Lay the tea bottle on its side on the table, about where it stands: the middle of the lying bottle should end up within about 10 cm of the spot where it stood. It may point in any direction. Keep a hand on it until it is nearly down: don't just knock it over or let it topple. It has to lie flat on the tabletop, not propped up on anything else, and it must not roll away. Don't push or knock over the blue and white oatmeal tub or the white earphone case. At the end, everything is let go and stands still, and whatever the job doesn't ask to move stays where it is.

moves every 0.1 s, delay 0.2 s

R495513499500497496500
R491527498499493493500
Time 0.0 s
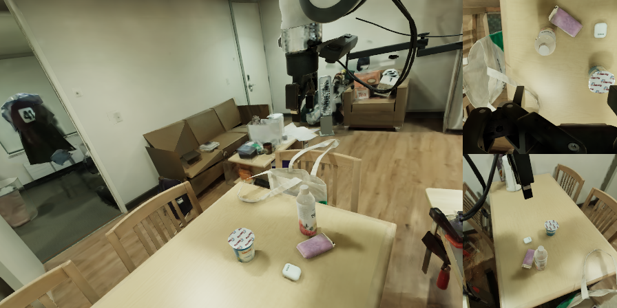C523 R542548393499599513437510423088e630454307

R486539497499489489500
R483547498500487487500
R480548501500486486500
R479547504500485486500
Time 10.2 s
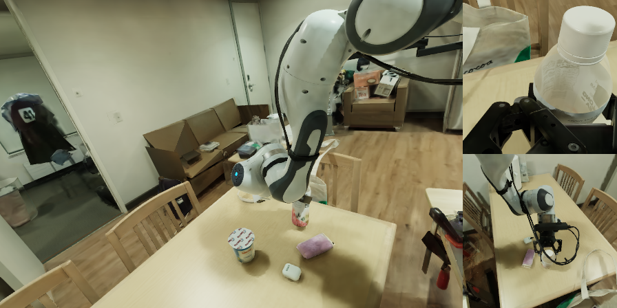C523 R543634418562566543557500418064e566498348

R497504502487511525490
R497505500488511525490
R497505499489510525490
R497506498490510525490
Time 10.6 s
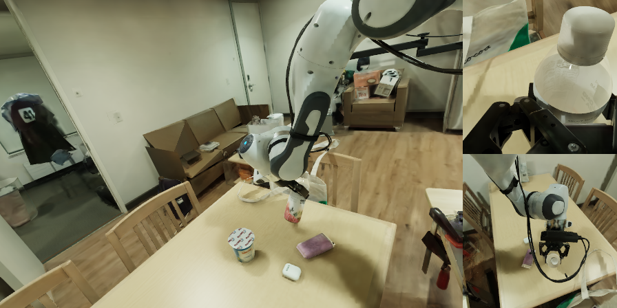C523 R542635424547585524546500411064e576494356

R497507497490511526490
R497508495491511526490
R497509495492511526490
R497511494493511526490
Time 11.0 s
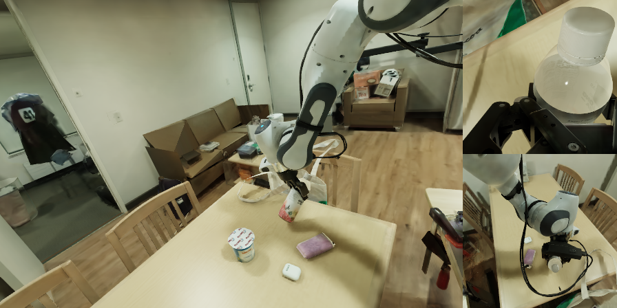C523 R542639426528595510536499407064e585493363

R496514492494511526490
R496518491495511526490
R496521491495511526490
R496523490496511526490
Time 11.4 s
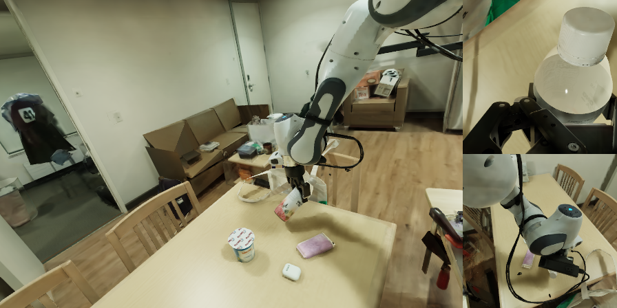C523 R541643426505600500526499403064e596494370

R496524491497512526490
R495526490498512526490
R495526489499512525490
R496520491499509519490
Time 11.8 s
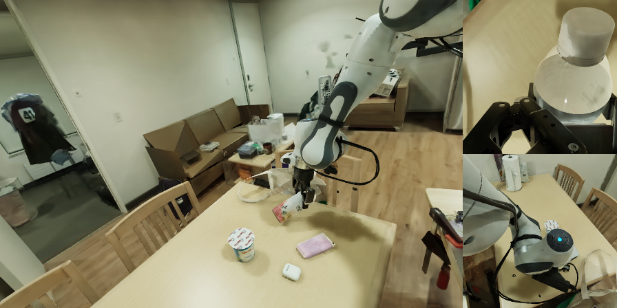C523 R541650424480598496515499401064e608499378

R496518491500508516490
R495515492501507514490
R495513492501506513490
R496512491501505511490
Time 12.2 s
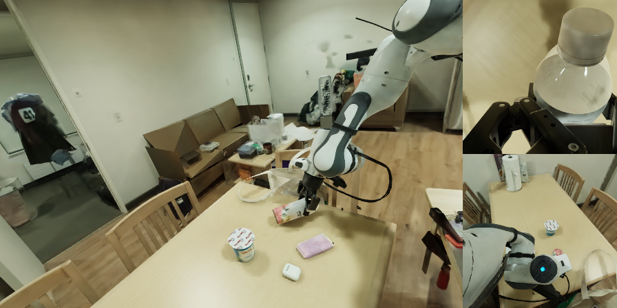C523 R540656423461592496507499400064e621510385

R498510492501505509490
R499510494502503506490
R499510495502502503490
R499510495
